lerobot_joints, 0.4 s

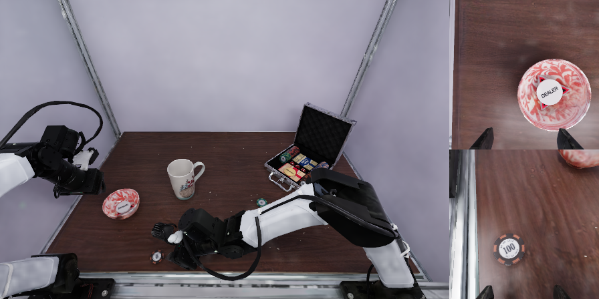R joints 79 126 77 9 3 -2, 109 157 42, 18 74 -65, 98 -19 6, 54. L joints 2 60 49 -55 0 0, 238 409 151, 41 1 -91, 4 -100 0, 57. Camera -178 6 652, 77 1 -63, 1 -100 0
{"right_j1.pos": 79.4, "right_j2.pos": 126.0, "right_j3.pos": 77.4, "right_j4.pos": 8.7, "right_j5.pos": 2.5, "right_j6.pos": -2.2, "right_grip.pos": 57, "left_j1.pos": 2.4, "left_j2.pos": 60.2, "left_j3.pos": 49.1, "left_j4.pos": -54.9, "left_j5.pos": 0.0, "left_j6.pos": 0.2, "left_grip.pos": 60}

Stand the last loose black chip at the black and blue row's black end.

{"right_j1.pos": 80.3, "right_j2.pos": 128.1, "right_j3.pos": 79.8, "right_j4.pos": 12.2, "right_j5.pos": 0.3, "right_j6.pos": 0.4, "right_grip.pos": 57, "left_j1.pos": 2.4, "left_j2.pos": 60.2, "left_j3.pos": 49.1, "left_j4.pos": -54.9, "left_j5.pos": 0.0, "left_j6.pos": 0.2, "left_grip.pos": 59}
